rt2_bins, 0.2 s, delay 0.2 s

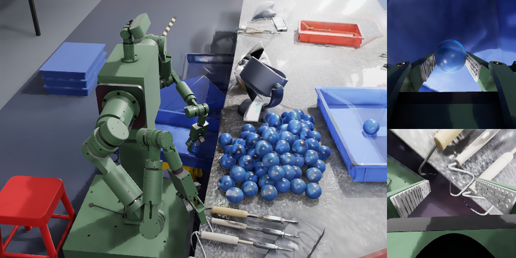R 314 -444 38, 30 -2 -95, 61 -77 21, 85. L 207 457 -338, -20 24 -95, -71 -70 -3, 57. Camera 410 -1499 1141, -9 82 -56, 99 10 0

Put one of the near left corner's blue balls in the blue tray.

0 128 128 128 128 128 128 0 128 128 128 128 128 128 105
